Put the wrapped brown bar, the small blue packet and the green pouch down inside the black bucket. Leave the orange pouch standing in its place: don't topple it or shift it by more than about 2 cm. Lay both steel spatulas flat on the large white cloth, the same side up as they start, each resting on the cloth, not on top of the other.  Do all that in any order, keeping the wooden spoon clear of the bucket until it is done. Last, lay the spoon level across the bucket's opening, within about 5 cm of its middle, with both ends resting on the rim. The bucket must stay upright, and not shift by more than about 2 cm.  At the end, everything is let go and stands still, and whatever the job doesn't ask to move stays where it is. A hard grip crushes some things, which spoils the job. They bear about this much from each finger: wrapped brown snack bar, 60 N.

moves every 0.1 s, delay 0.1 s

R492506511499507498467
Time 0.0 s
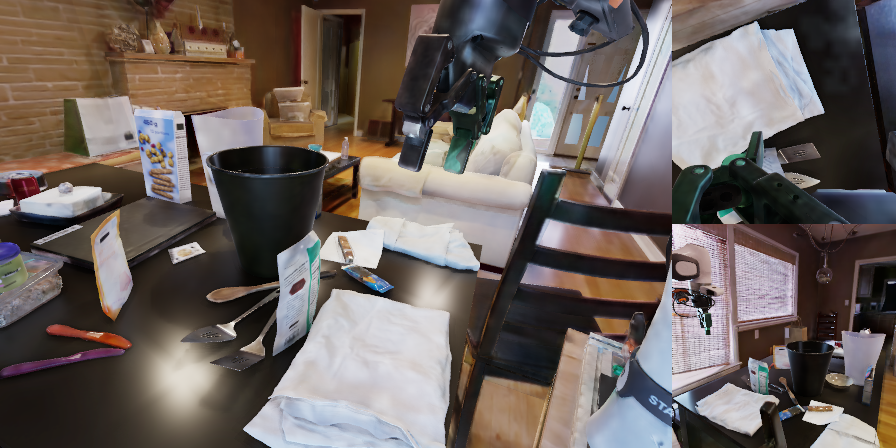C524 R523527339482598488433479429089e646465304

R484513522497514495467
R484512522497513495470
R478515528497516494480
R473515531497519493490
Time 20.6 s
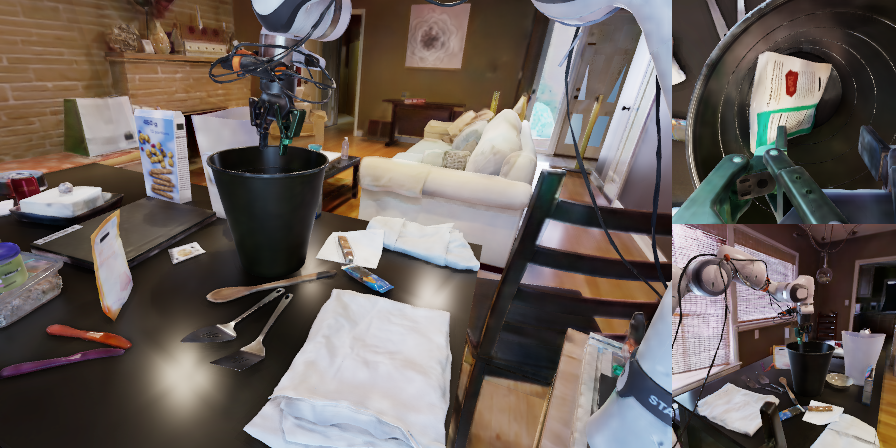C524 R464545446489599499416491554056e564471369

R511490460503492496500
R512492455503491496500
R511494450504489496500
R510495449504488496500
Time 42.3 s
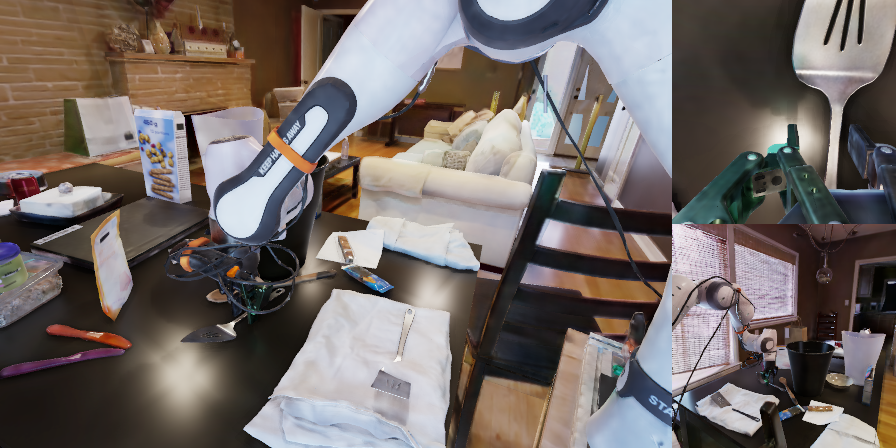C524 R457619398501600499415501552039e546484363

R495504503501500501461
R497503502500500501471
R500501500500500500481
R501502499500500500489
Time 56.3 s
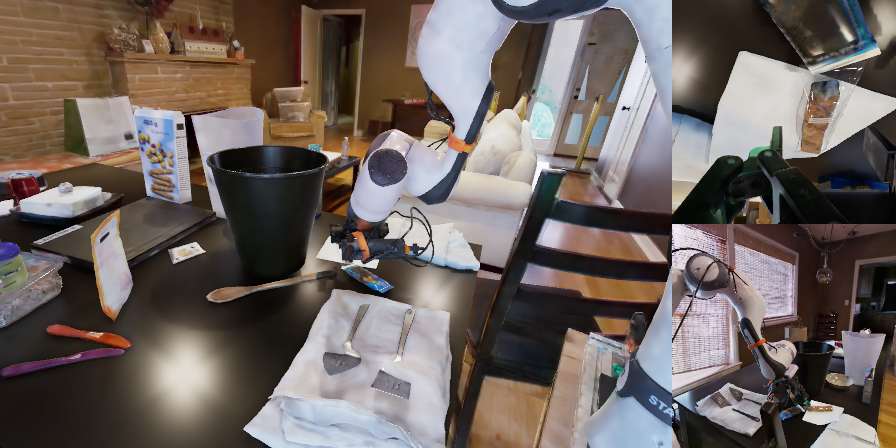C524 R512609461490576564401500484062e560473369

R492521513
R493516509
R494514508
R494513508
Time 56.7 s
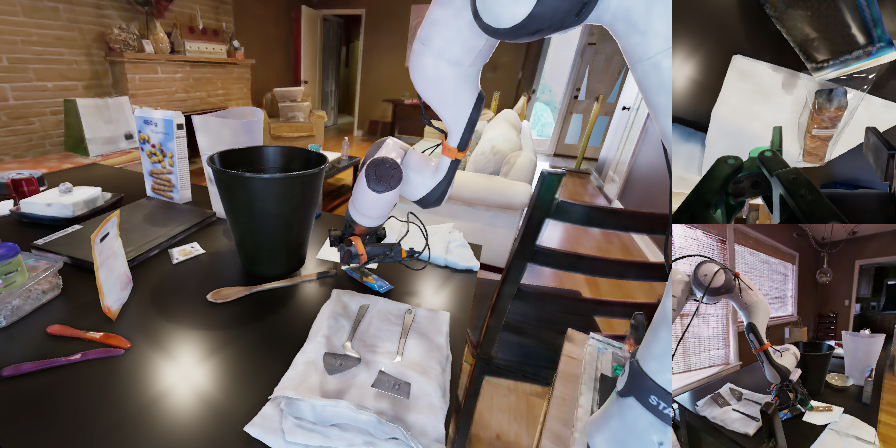C524 R512612464490576564401500484062e559477372

R495514508e500511513
R495515508e501512514
R496514508
R498511507
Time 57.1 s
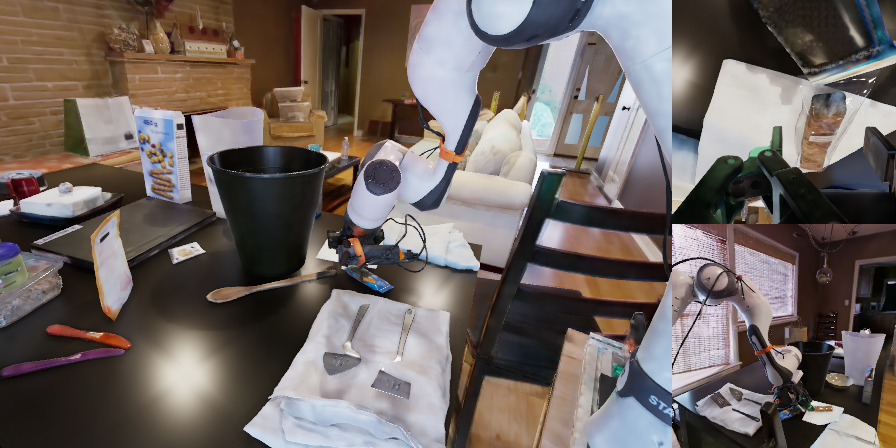C524 R511615465489577563401499485062e559478374

R497508506
R497507504
R497506503
R498506503501500499460
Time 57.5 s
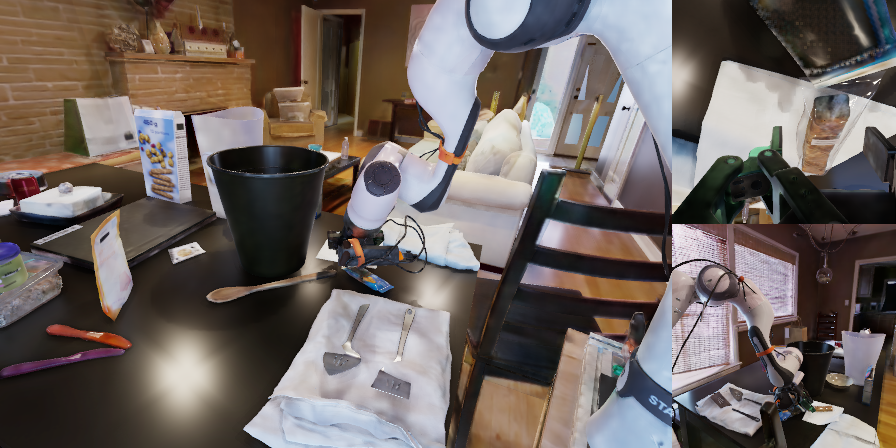C524 R511615466489577563401499485062e559480376

R499506503501500499460
R499504503501500499460
R500502503501500499460
R500500502501500499461
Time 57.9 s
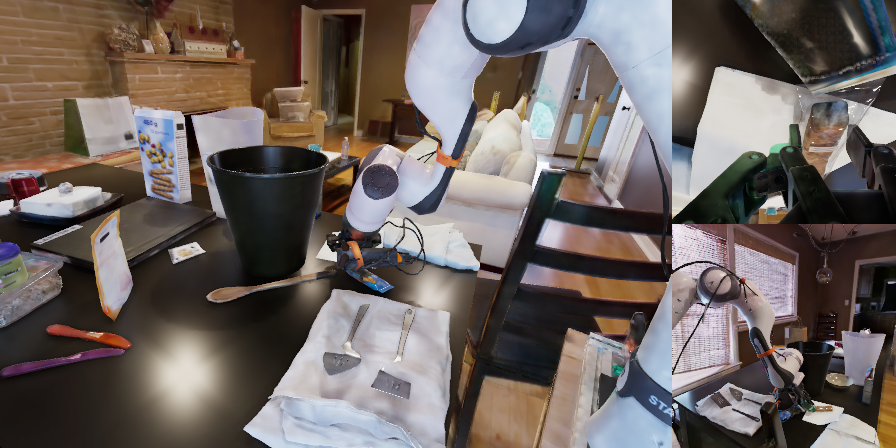C524 R510617466490577563401499484029e558481376

R500499501501500499471
R501500499500500500478
R501500499500501500478
R501500499500501500478
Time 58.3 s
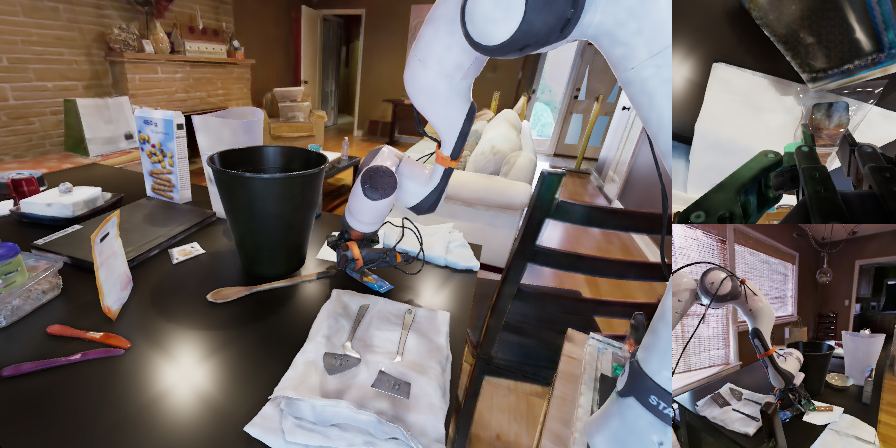C524 R510617467490576564401500484022e558481376

R501500499
R501500498
R501500498
R501500498
R501500498
R501500498
R501500498
R501500498
R501500498
R501500498
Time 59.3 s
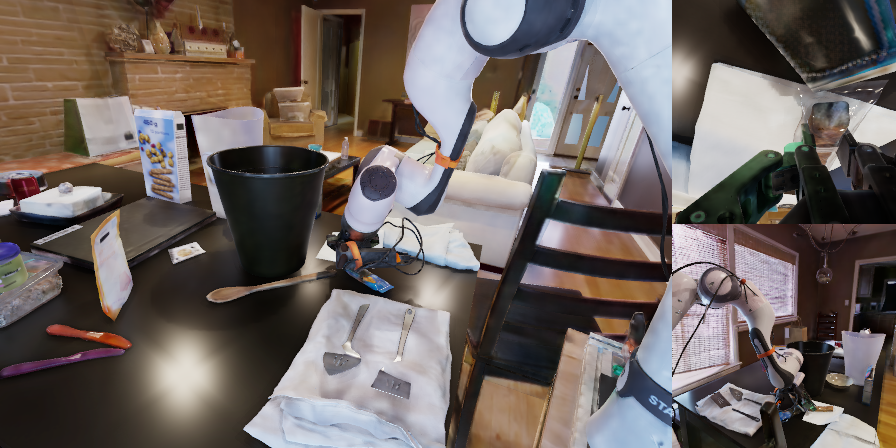C524 R510617467490576564401500485022e558481376

R501499498
R501499498
R501499498
R501499498
R501500498
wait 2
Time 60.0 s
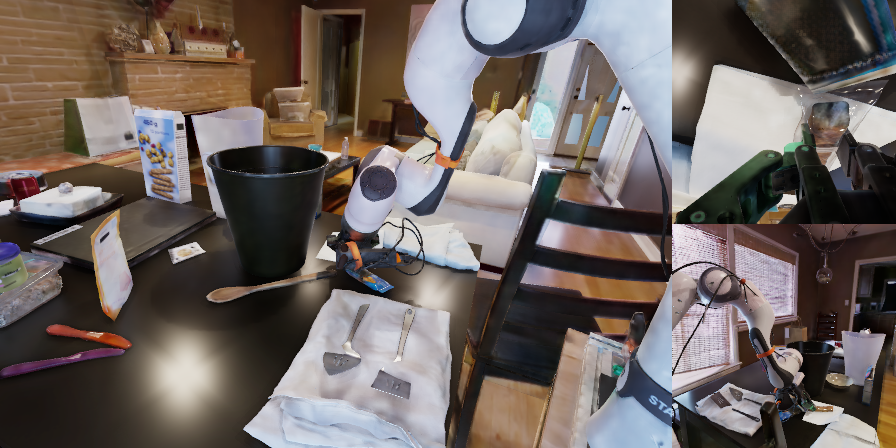C524 R510617467490576564401500485022e558480376

R502483495499499500490
R503467490
R506448487498498498490
R508432486496496497490
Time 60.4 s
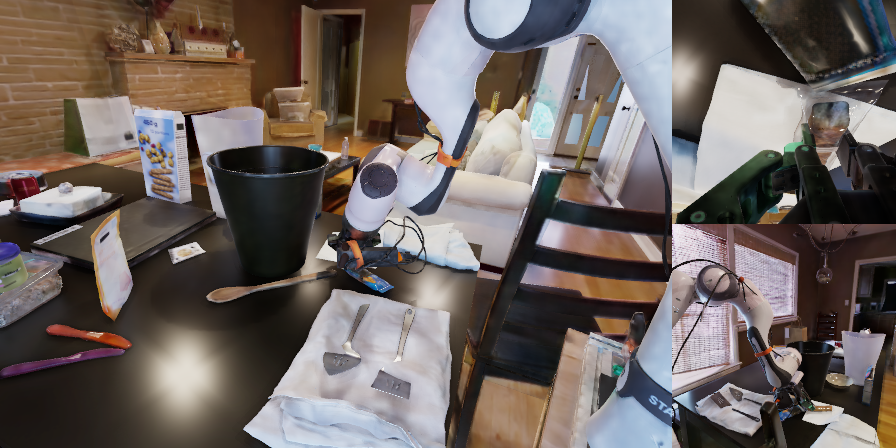C524 R511613465492577563401502485022e560476373

R511426487495495496490
R511440490495495498490
R513443490495494498490
R511458492496495498490
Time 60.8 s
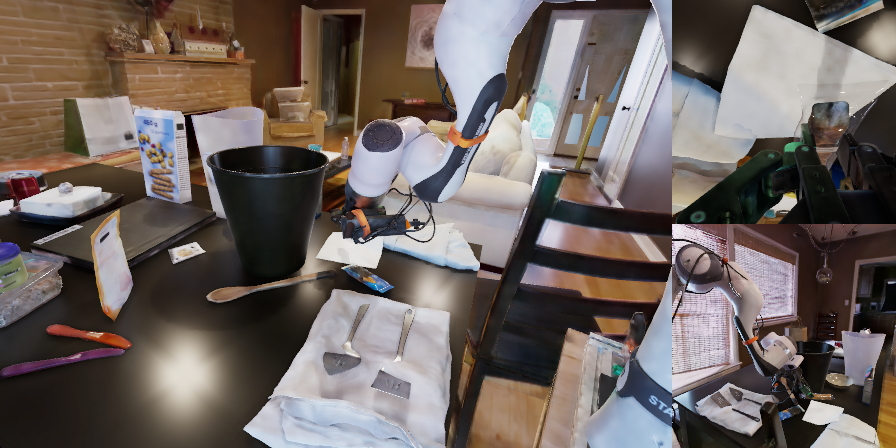C524 R514595462493580559402505482022e568466365

R512453494495494497490
R510460497496495498490
R512448498496494496490
R510456499498495497490
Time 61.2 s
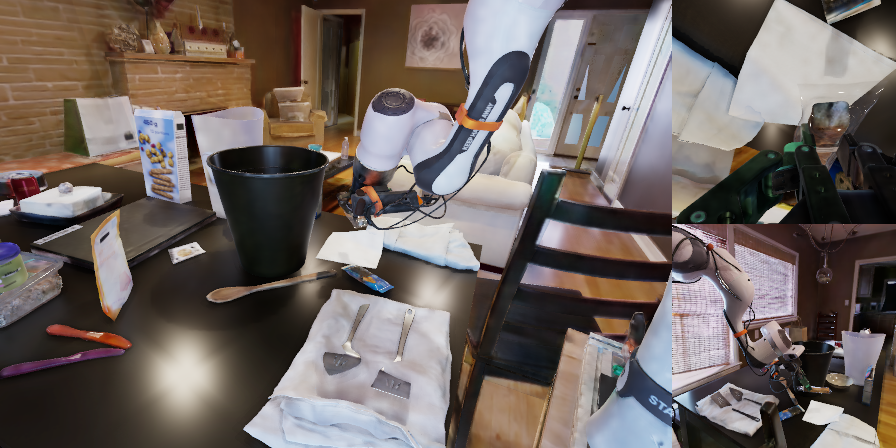C524 R517584460493585553403507476022e578459360

R512444498496494496490
R515434497495493495490
R517422497493492494490
R518414497493491494490
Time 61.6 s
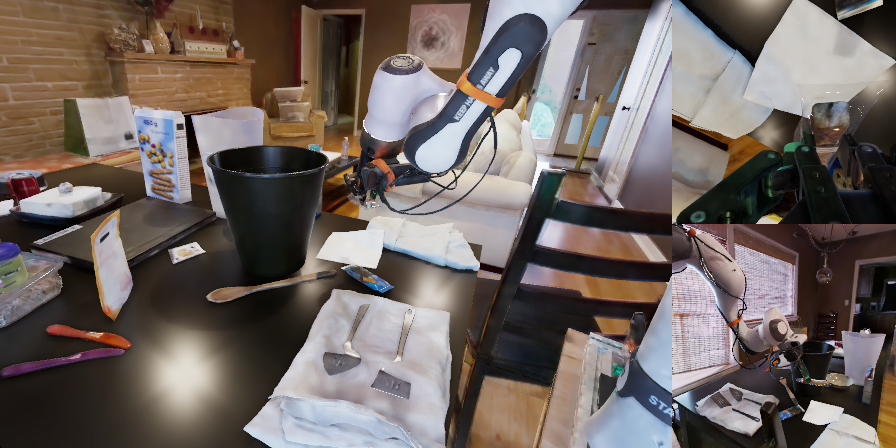C524 R521571458495588547405511471022e587454353

R511413495494490495490
R504415495494490495490
R490420496494490495490
R477424498494491495490
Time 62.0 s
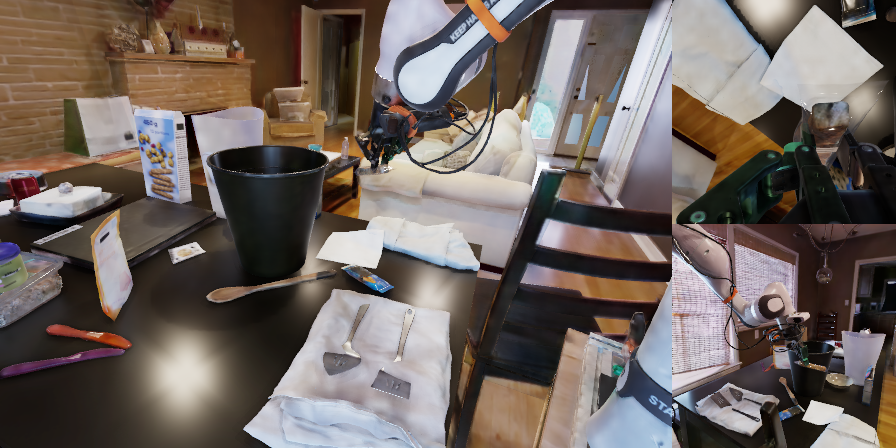C524 R525550453497593538409513460022e596450344

R460431500494491495490
R448436501494491495490
R443448507493492495490
R442459514493493494490
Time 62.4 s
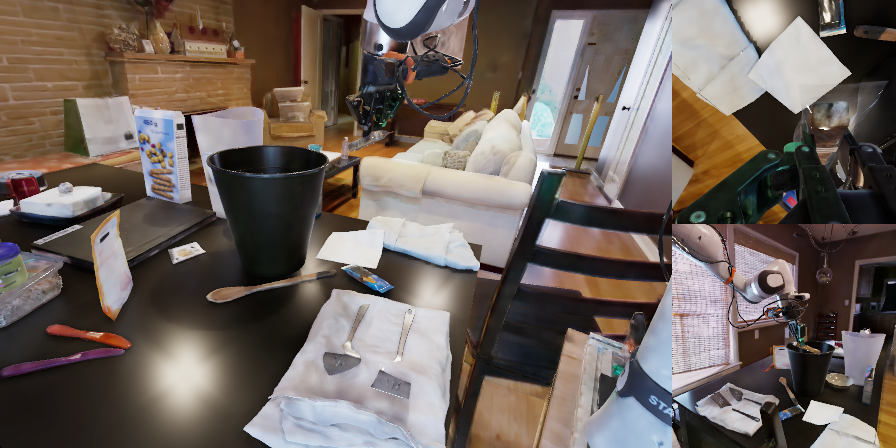C524 R513531446499596527416514448022e595450343

R448471521494494495490
R448482529493494495490
R446489533492494494490
R450492534493495495490
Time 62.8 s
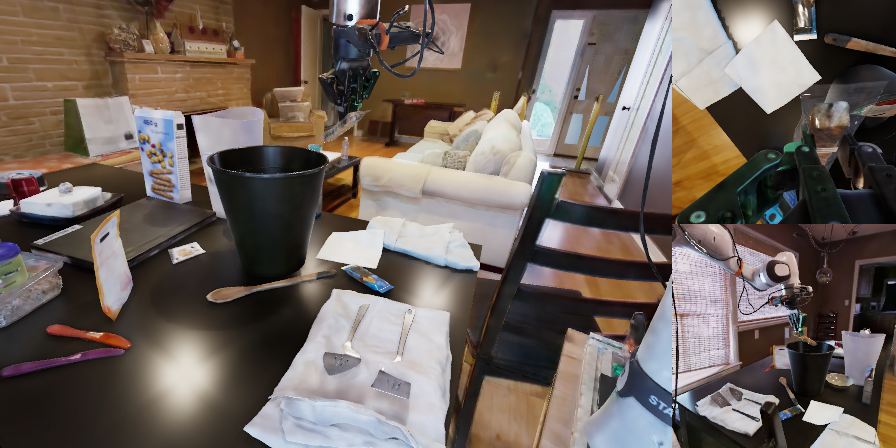C524 R502528446502598518421513441022e586453349

R450501536493495495490
R451510536493496495490
R456513535494497496490
R460521534495498497490
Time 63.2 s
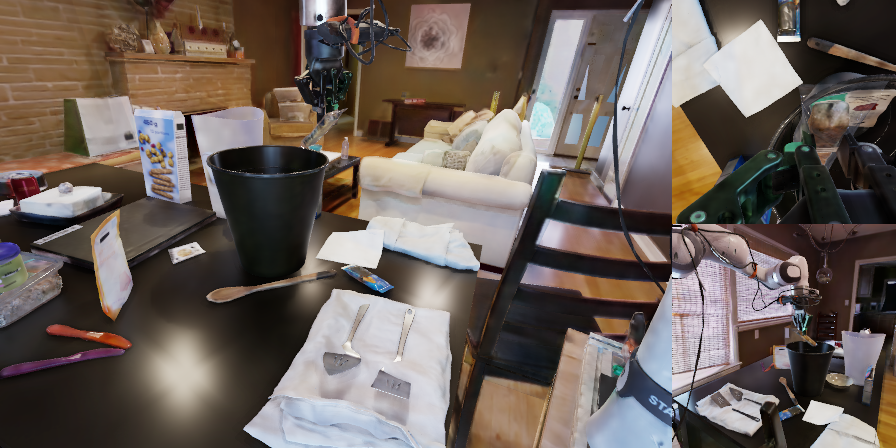C524 R491531449507599508426511434022e573461359

R465527533496499498490
R470527530497500498490
R476531527
R479534524499502499490
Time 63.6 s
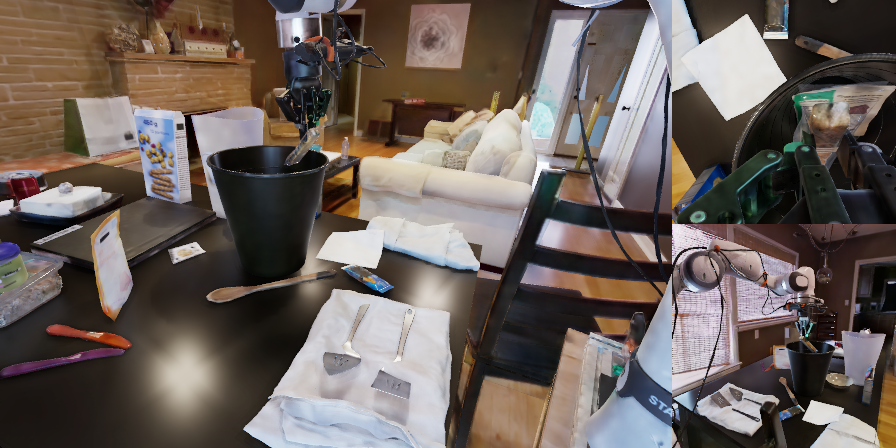C524 R483542452511599502429509431022e563470367

R482536521
R483538520500503500490
R483540520501503501490
R482540521502504501490
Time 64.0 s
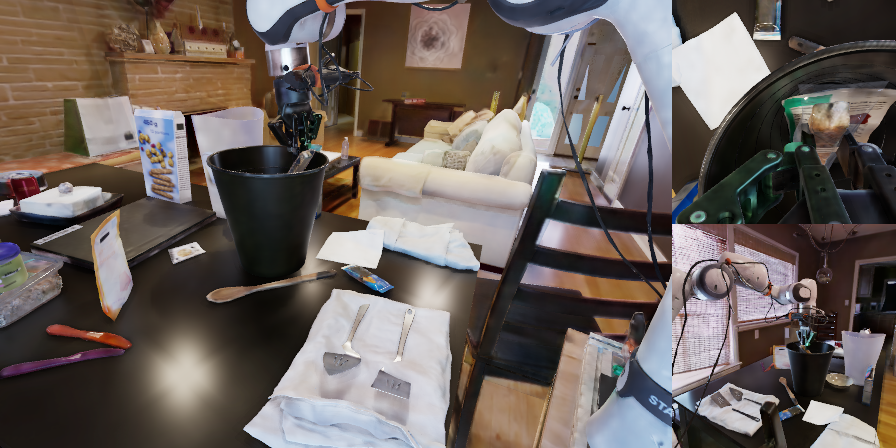C524 R480555452514599498430509429022e558477371

R481542522503504502490
R480542522503505502490
R480542522503505502490
R480541522503505501490
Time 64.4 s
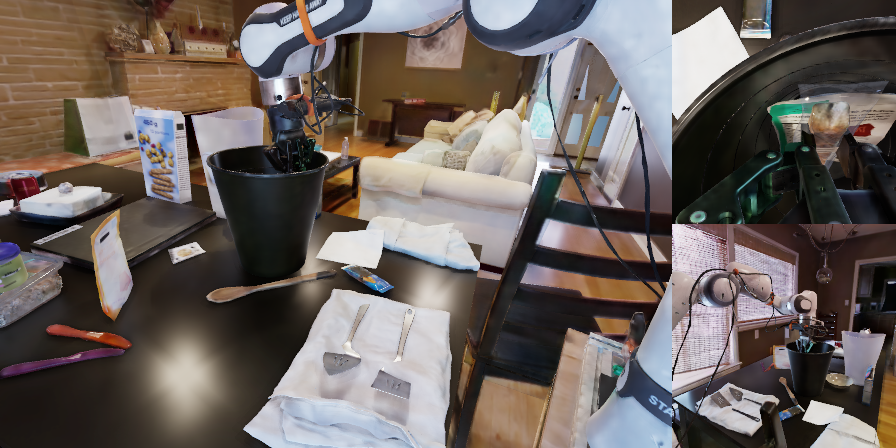C524 R477569451516599496431508428022e554483374

R480538522503506502490
R481534523504506502490
R483526524505506502490
R485520524505506502490
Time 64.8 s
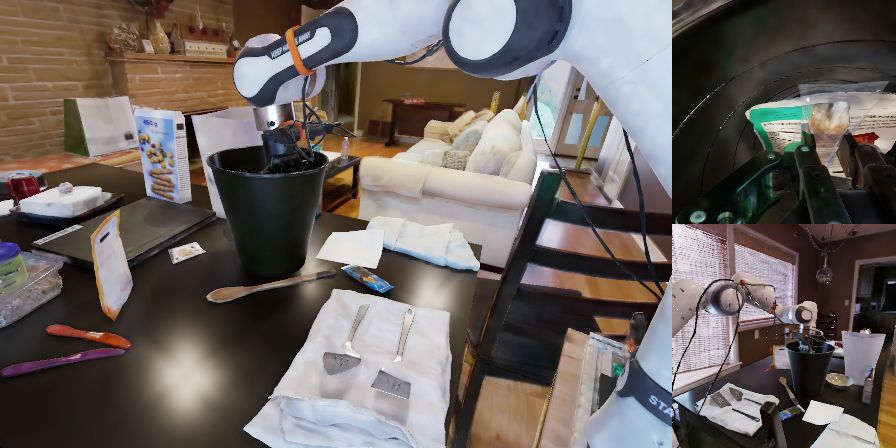C524 R474581450518598494431508428022e551490377

R487515524505506502490
R488513524505506502490
R490512523505505502490
R491512522505505502490
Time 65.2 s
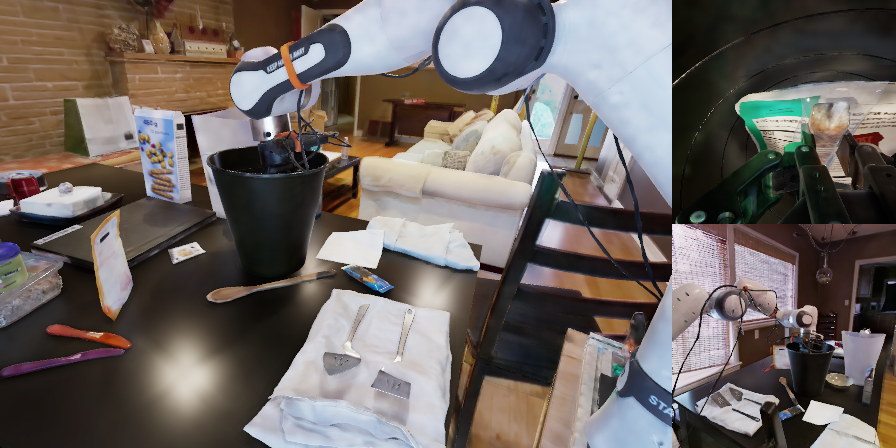C524 R472585451518598494431508428022e549494378

R492512521505505502490
R493513520504505501490
R493513520504506501490
R494512519504506501490
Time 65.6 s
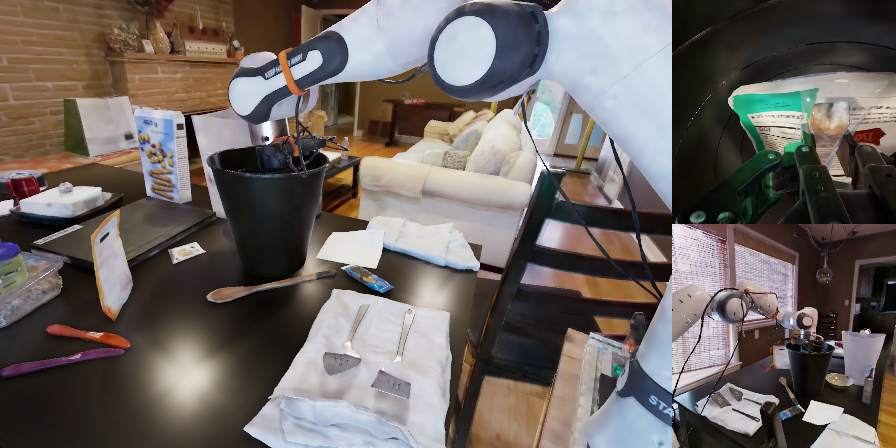C524 R471587451517598494431507428022e548496379

R496509519504506501490
R497507518504505501490
R497505518504505501490
R497504518504505501490
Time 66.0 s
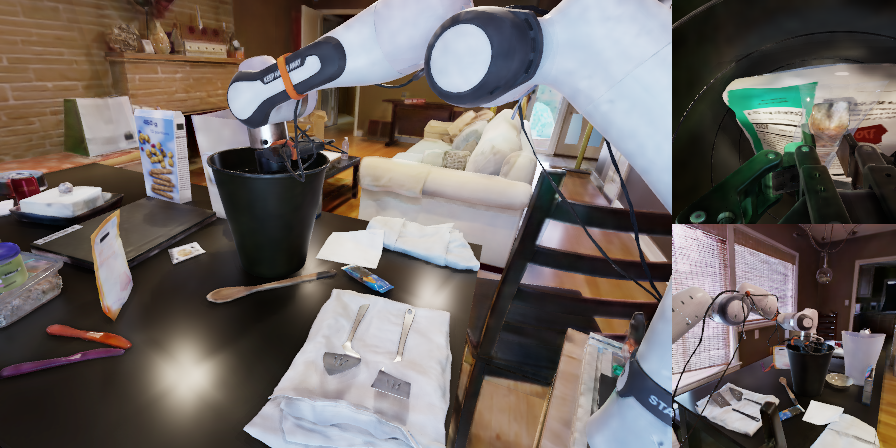C524 R470588452517598493431507428022e548498379

R497504518504505501490
R498504517504504501490
R498502515504503500490
R498499510503502500490
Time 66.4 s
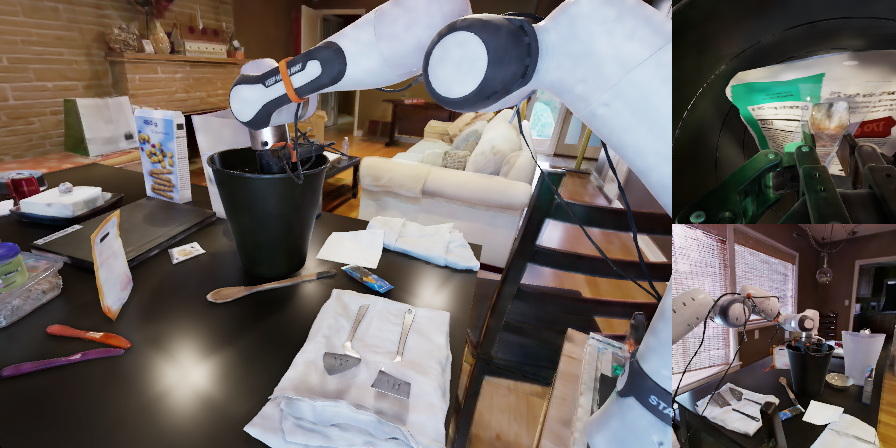C524 R470590455516598494428508431022e548499381

R497497505
R497496501
R499496499
R501497499
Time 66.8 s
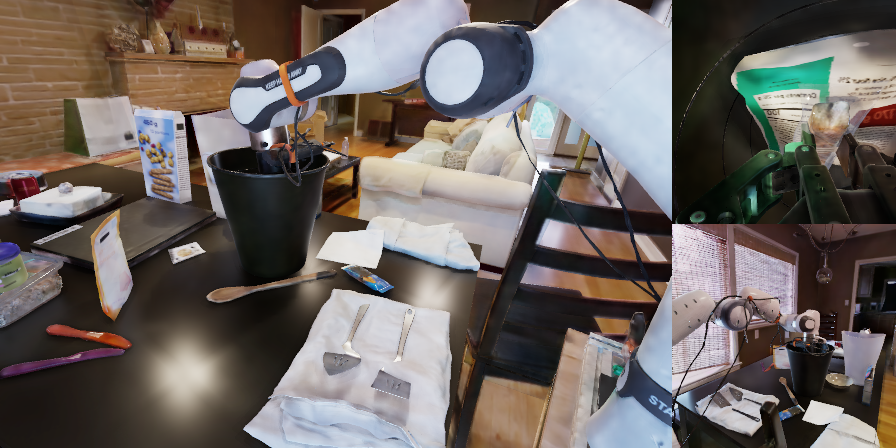C524 R469590456516599496427509432022e548501381

R502499499
R502499498
R502499498e498496495
R502499498
R502499498
R501500496
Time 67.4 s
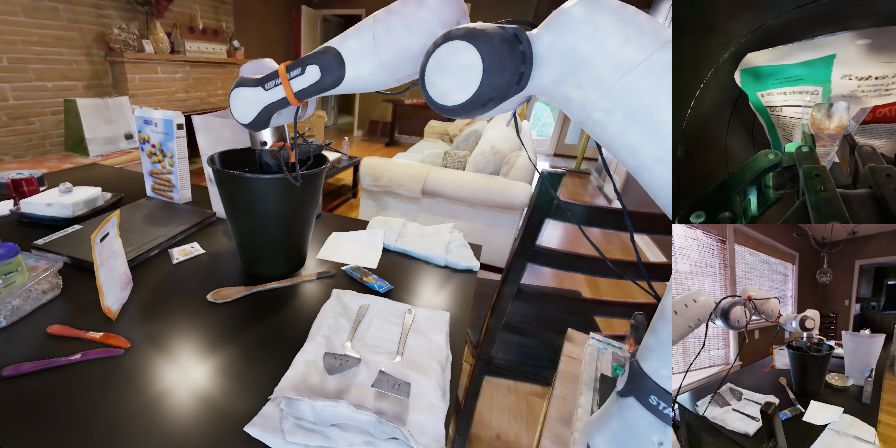C524 R469589457517599497427511432022e547501381

R501500496
R501500497
R502500498
R502500498
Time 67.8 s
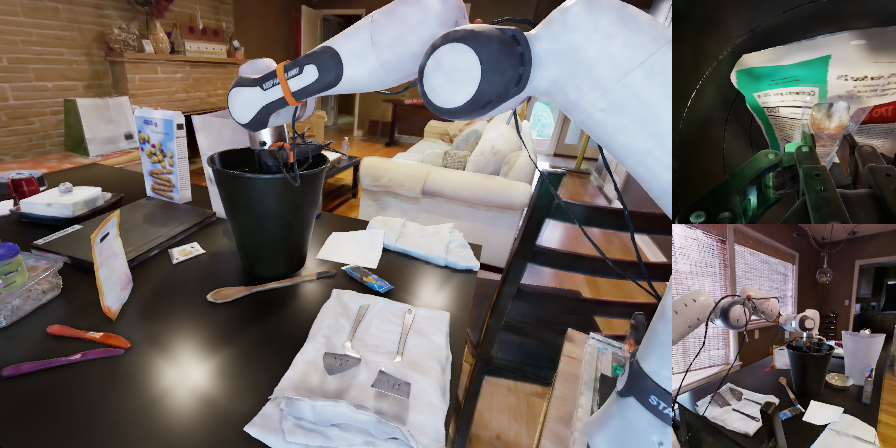C524 R469589456516599497427510433022e547501380

R502500498500499500520
R501499498500499500520
R501498499500499500520
R500498500500500500512
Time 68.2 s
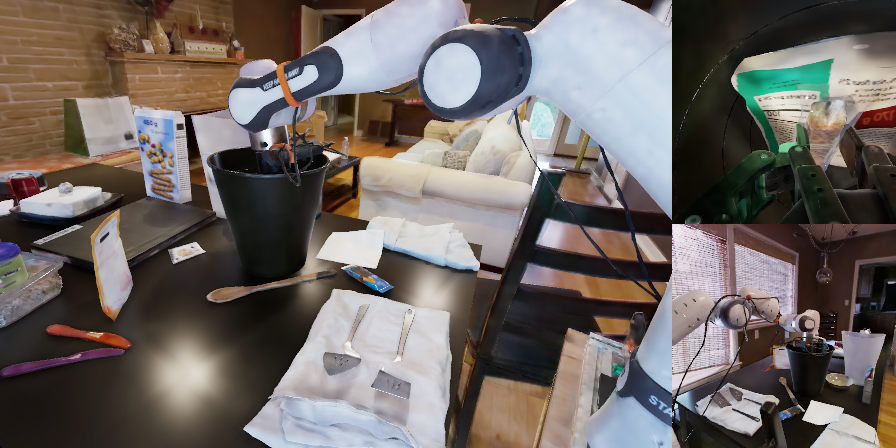C524 R470590456516599496427509432039e547501380

hold
hold
hold
hold
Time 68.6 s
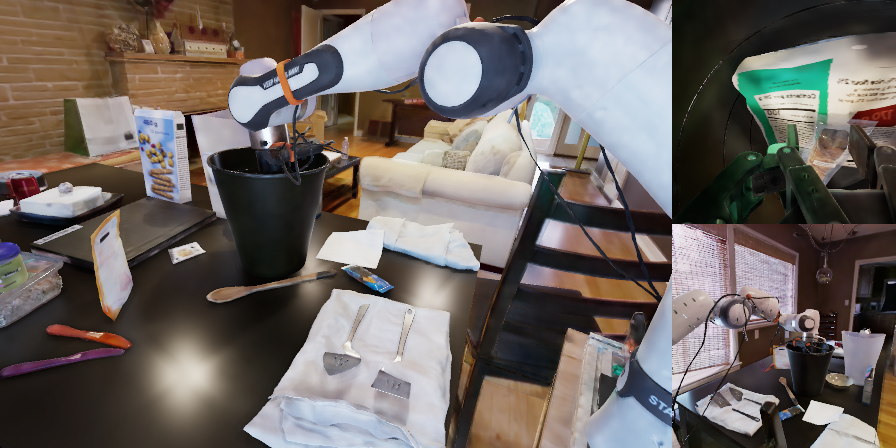C524 R470589456516599496427509432042e547500380

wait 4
R502477498501500501505
R504455497501500501505
R507434495
R510421492501500501500
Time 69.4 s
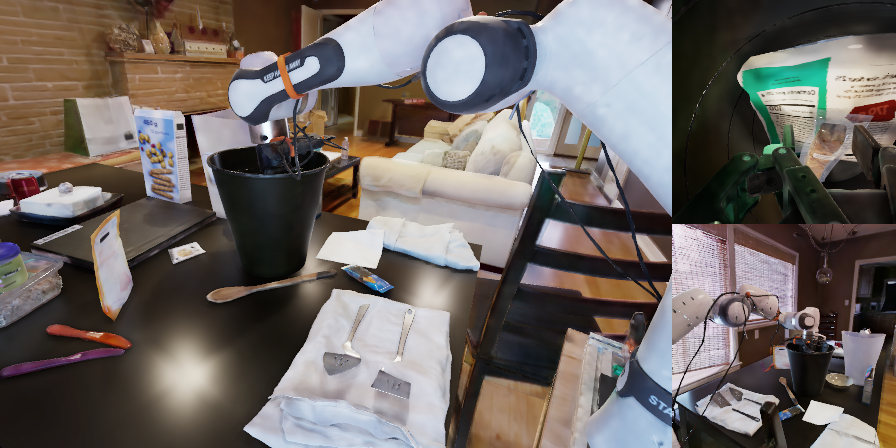C524 R469581456515599497427509432047e548496379

R513420489501499502500
R514424487501499503500
R519432481501497505525
R522437476500496507525
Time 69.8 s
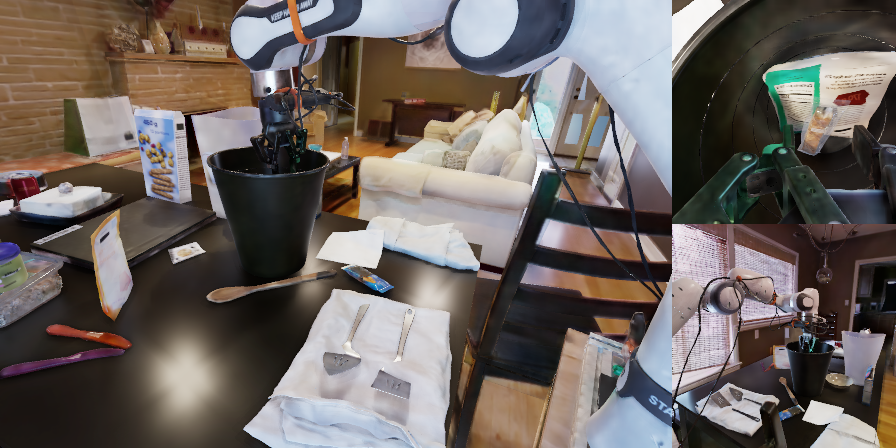C524 R472557454511599500427508432049e554484374

R527444467499495511523
R531448462500494516513
R536463460501494518500
R541476458502494518500
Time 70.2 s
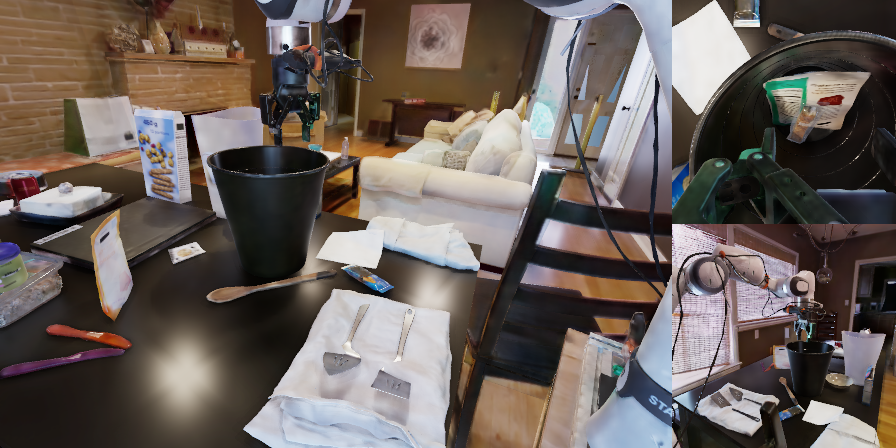C524 R478539447499600500429499429073e566468365

R533490464502495513500
R534507467503497511500
R532518471505498510500
R523518479505498508500
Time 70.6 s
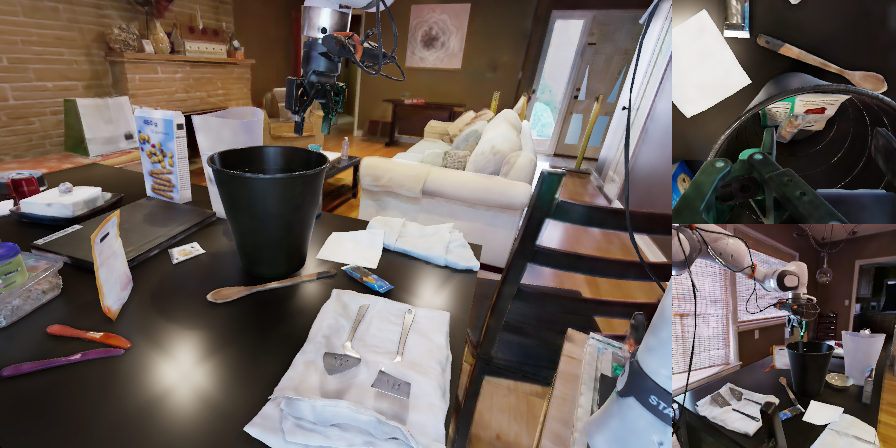C524 R489537439487599501431492428073e581456354

R523524484505499507500
R522526488506500507500
R523531491506500506500
R525534493507500506500
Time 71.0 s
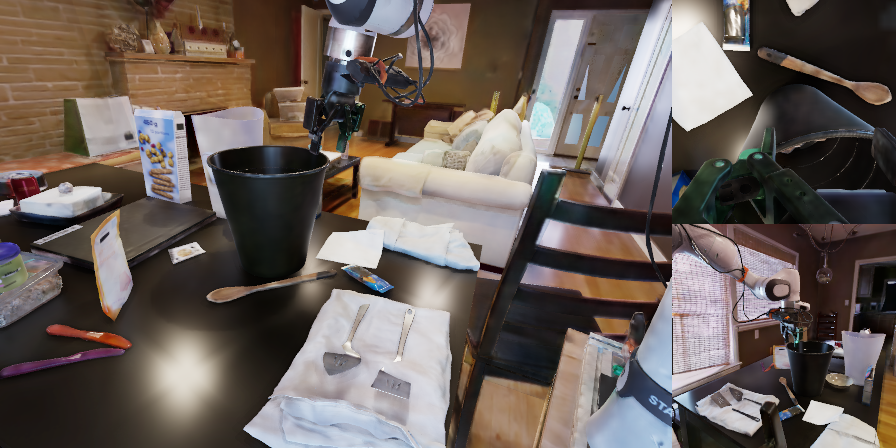C524 R497547435483598504431491428073e588452348

R525534494507501506500
R524533494507501506500
R516521496506500505500
R516520497506500504500
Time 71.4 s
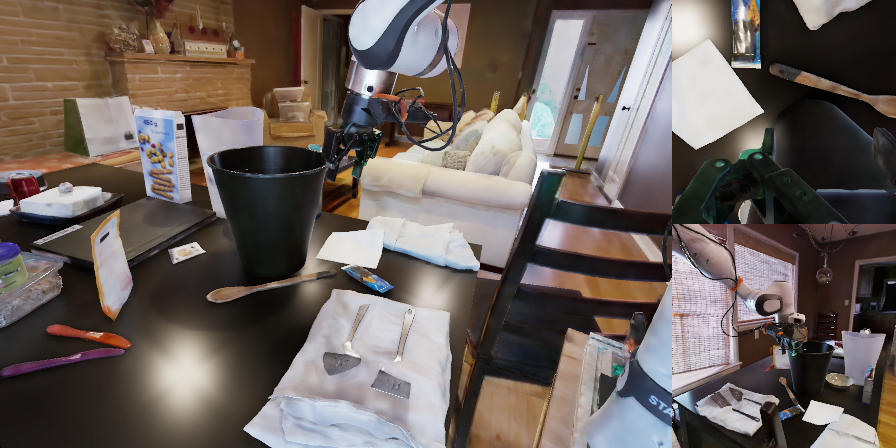C524 R506559432480598509429491430073e592450345

R516521498506500505500
R519526498507501505500
R514519500506500504500
R515520500506500504500
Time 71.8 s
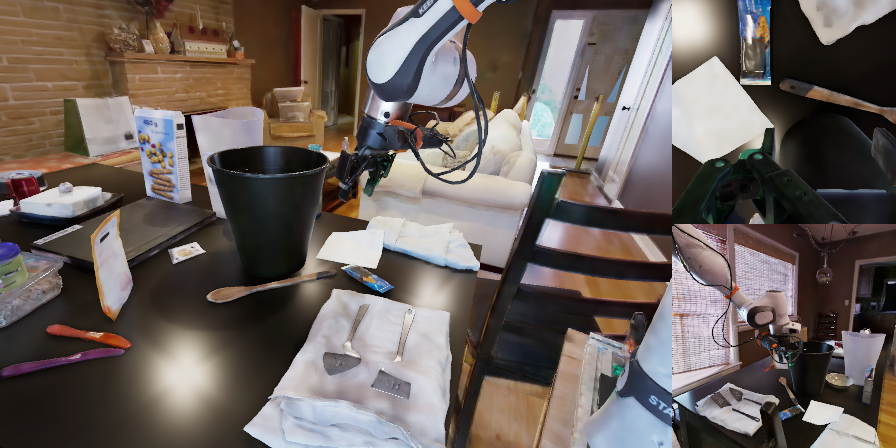C524 R512568430477597512427492432073e594450344

R515521500506500505500
R519526500507500505500
R514518501506499504500
R514520501507500504500
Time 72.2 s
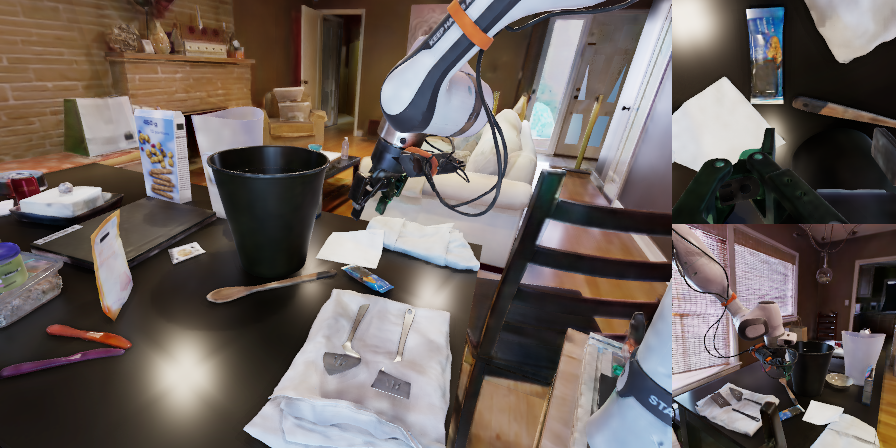C524 R519577429475595516426492433073e594450344

R514522503507500504500
R516528503507500504500
R510522503506499503500
R506524505506499502500
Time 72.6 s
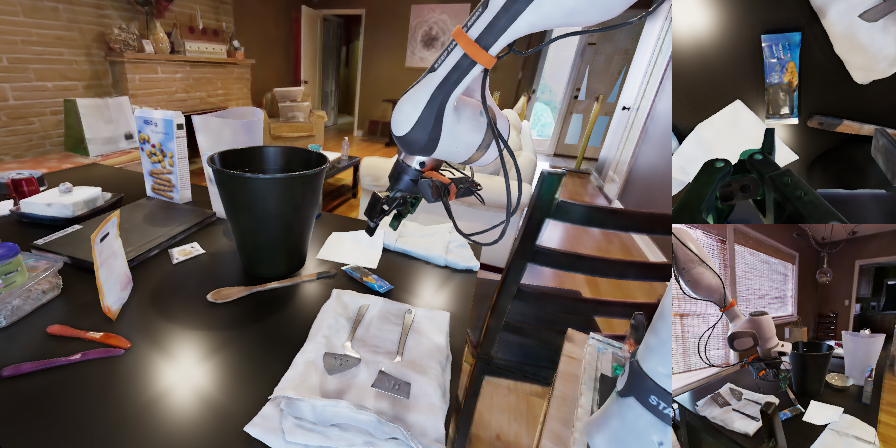C524 R527585427471594520425491435073e593450344

R499516507506498502500
R498518508506498502500
R495514508506498501500
R496517509506498501500
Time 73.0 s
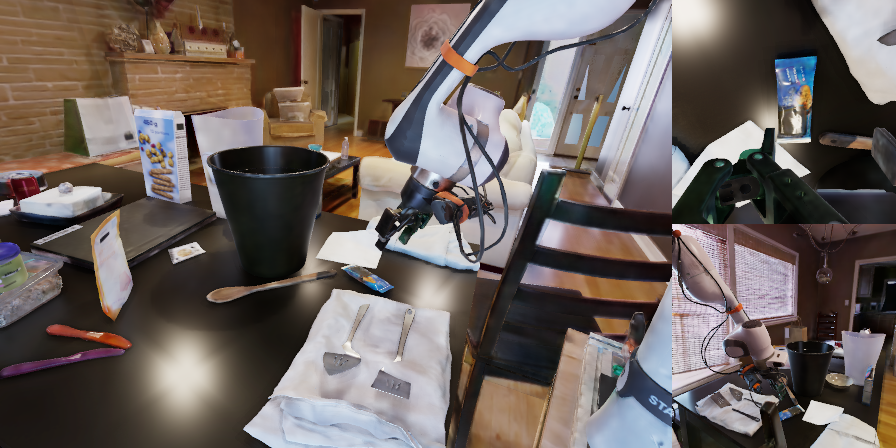C524 R532592425469593522424490436073e589451347

R493514511506498501500
R491517515505498501500
R489518518505498500500
R487517519505498500500
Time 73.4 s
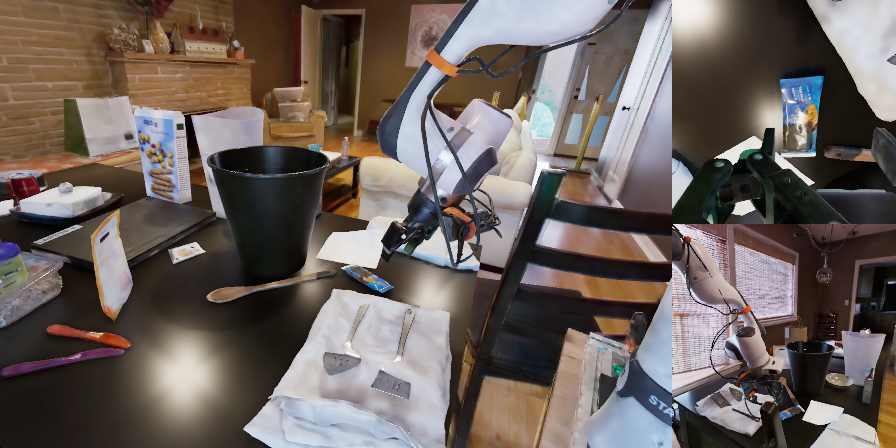C524 R534597424468592524424490436073e585453350

R486516519504498500500
R486514518504498499500
R486512518504498499500
R487510516503499500500
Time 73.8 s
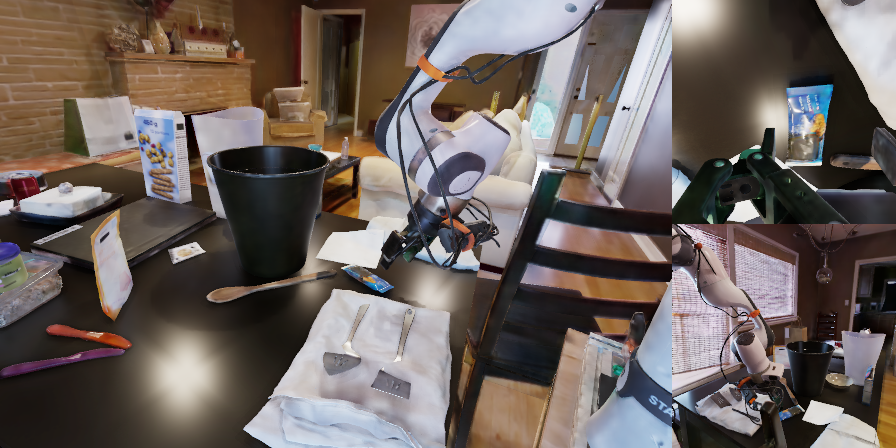C524 R534602425468591525424491436073e581455354

R488509516503499500500
R489509517503499500500
R489506517503498500500
R488504516503498500500
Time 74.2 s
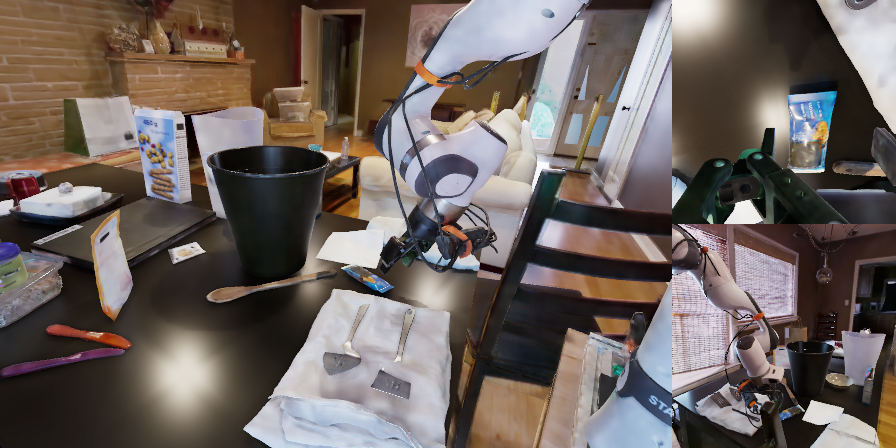C524 R534604426468591526423491436073e579457357

R487501515503498500500
R487500513503498500500
R487499513503498500500
R487499512
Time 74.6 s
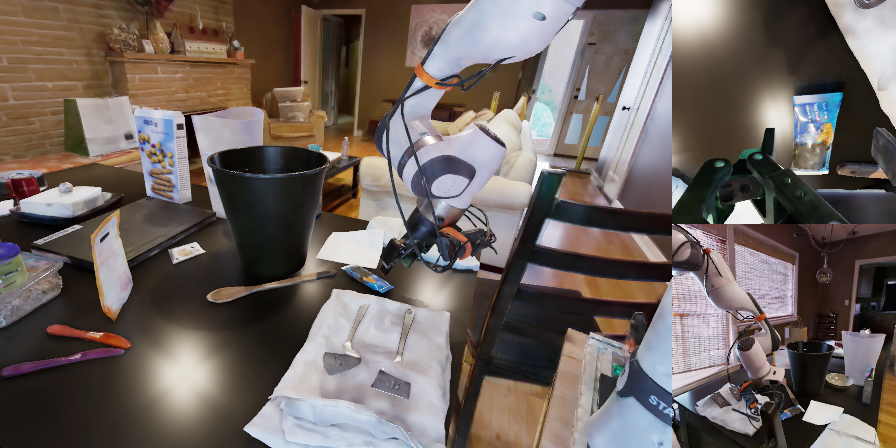C524 R533605427468591527424492436073e578457358

R489500511
R493501507
R497502503
hold
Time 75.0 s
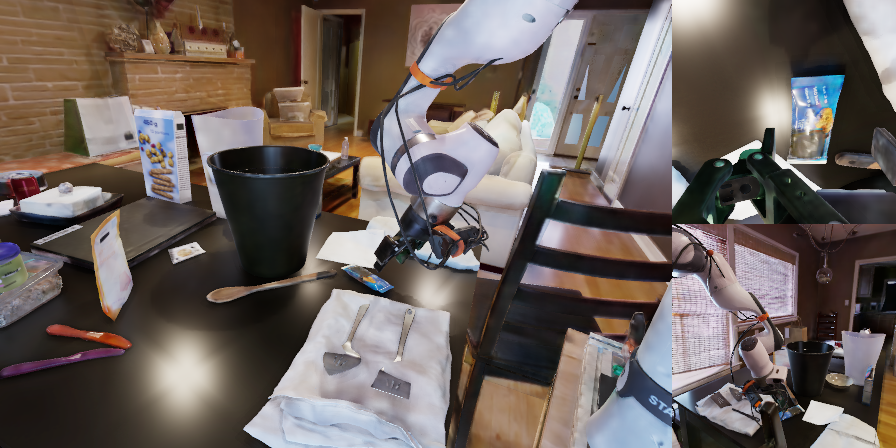C524 R530605430467590528425492434073e577458359

hold
R502498499
R501498499
R501498499
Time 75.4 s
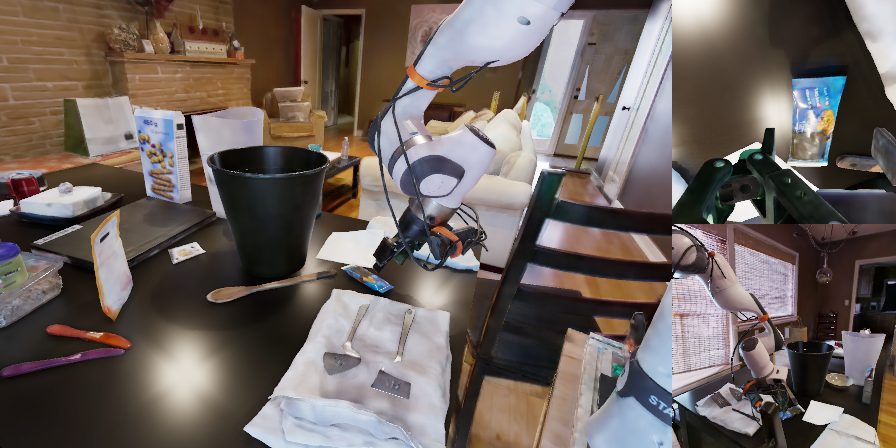C524 R531605429468590528425493435073e576459359

R501498499
R500498499
R500498499
R500498499
R500498499
R496508503497500498500
R492517506495500496500
R490522507494500495500
R490528505494500496500
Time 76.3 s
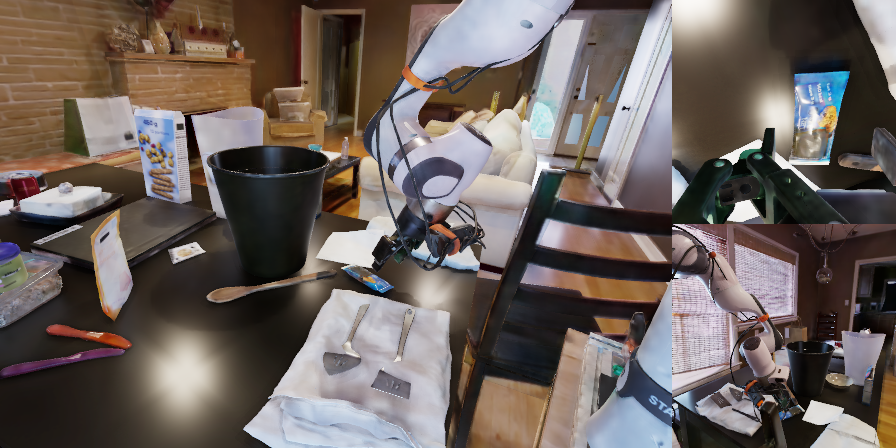C524 R529606431469592526425494434073e575460360

R492530505495500497500
R494528506496501498500
R495524508497501498500
R495518506497501499500
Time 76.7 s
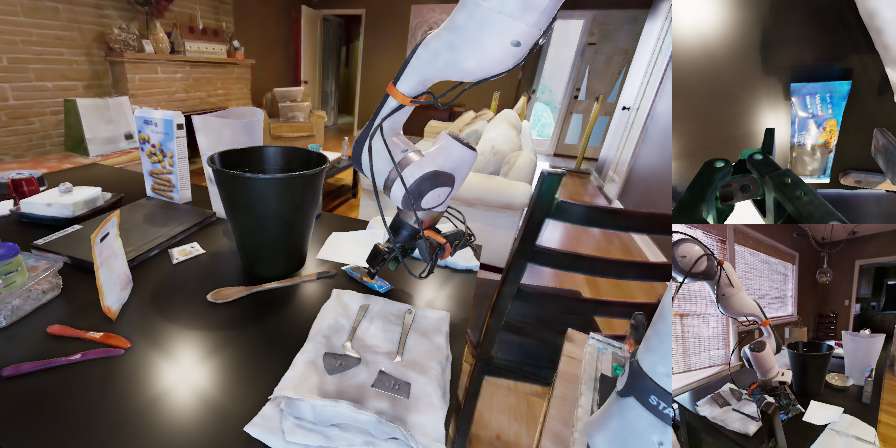C524 R528612432472593523425494434073e572463364

R495516505
R495516504
R495516504
R495517504
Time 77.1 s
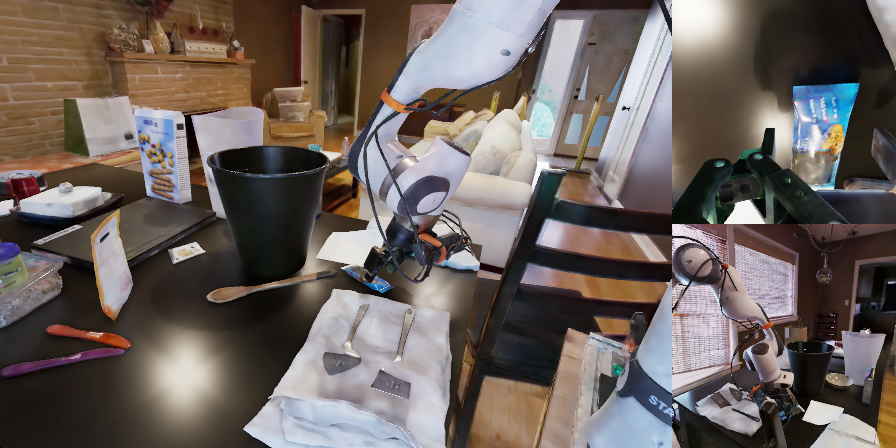C524 R527614433472593523425493434073e570465366

R496517503
R497514503
R498512502
R498509502
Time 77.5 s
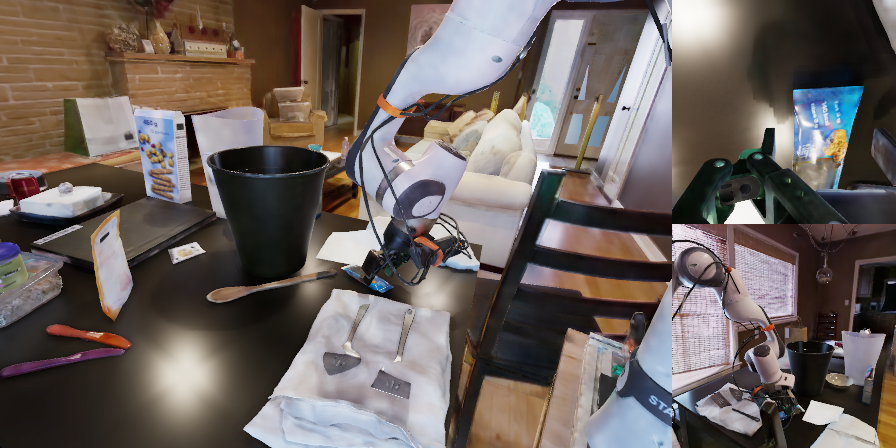C524 R526616433472594522425493435073e569466367

R499508501
R499507501499500500460
R499507501499500500460
R499507501499500500460
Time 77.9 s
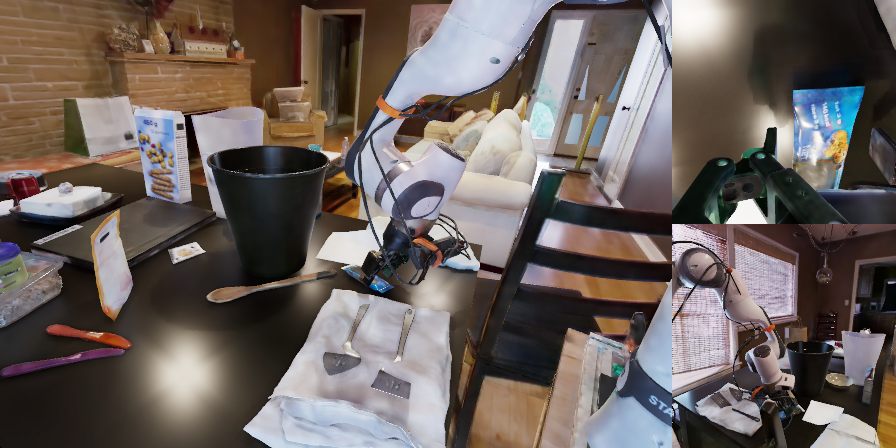C524 R526617433472594522424493435059e569467368

R499506501499500500460
R500504501500500499460
R499502500500499499460
R500502499500499499461
